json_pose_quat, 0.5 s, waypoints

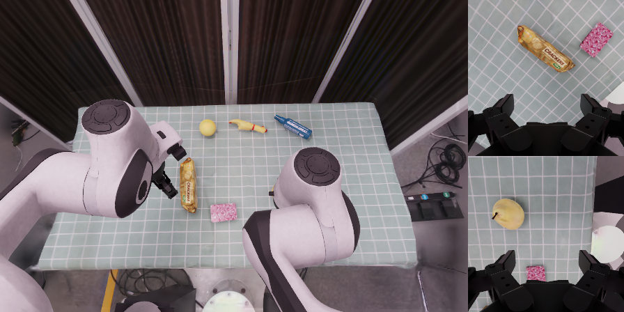R 339 -117 199, 0 0 -100, -99 -11 0, 80. L 383 209 238, 2 2 -100, -68 -73 -3, 85. Camera 189 -4 894, 39 4 -92, 9 -100 0
{"right": {"position": [0.339, -0.117, 0.199], "rotation": [0.002, 0.744, -0.669, 0.001], "gripper": 0.080}, "left": {"position": [0.383, 0.209, 0.238], "rotation": [0.014, -0.931, 0.364, -0.006], "gripper": 0.085}}

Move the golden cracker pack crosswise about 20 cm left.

{"right": {"position": [0.354, -0.004, 0.106], "rotation": [-0.002, 0.757, -0.653, -0.002]}, "left": {"position": [0.427, 0.182, 0.161], "rotation": [0.002, -1.000, 0.002, 0.001]}}
